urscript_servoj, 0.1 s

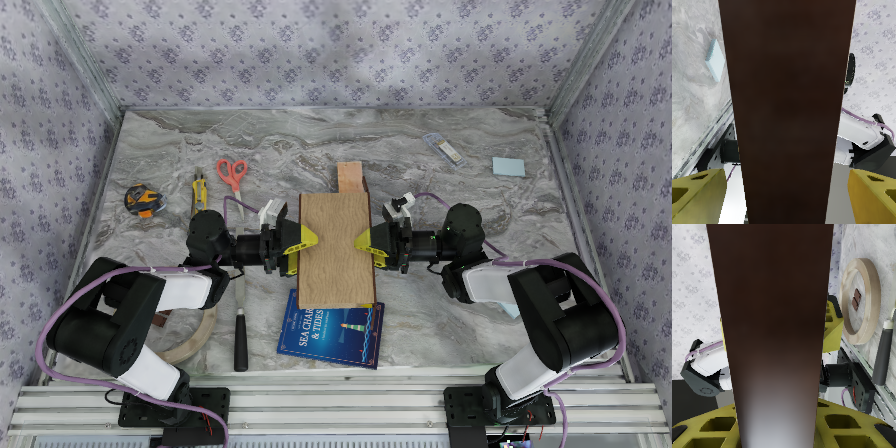R joints 20 92 28 63 -70 91, 245 -43 197, -1 100 -1, -3 -1 -100, 22. L joints -23 91 26 65 68 -92, 243 45 196, 2 -100 -1, 4 -1 100, 60. Camera -144 3 971, 49 0 -87, 0 -100 0
servoj([0.3533, 1.5983, 0.4904, 1.1013, -1.2173, 1.5926]) # right
rq_move(195) # right
servoj([-0.3941, 1.5846, 0.4540, 1.1381, 1.1816, -1.6116]) # left
rq_move(91) # left

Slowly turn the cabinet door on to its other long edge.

rq_move(255) # right
servoj([-0.3941, 1.5846, 0.4542, 1.1381, 1.1805, -1.6107]) # left
rq_move(102) # left
